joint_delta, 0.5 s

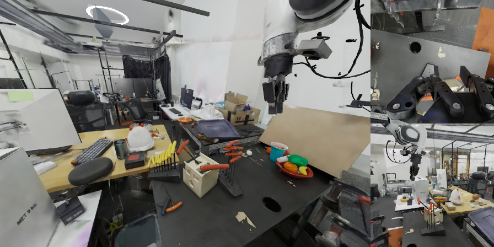R joints 2 -10 1 -135 6 113 6, 418 45 469, -22 9 -97, 13 99 7, 40. Camera 324 529 564, 71 -61 -35, -65 -76 1

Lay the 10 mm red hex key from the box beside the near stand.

R508670508621552494530499
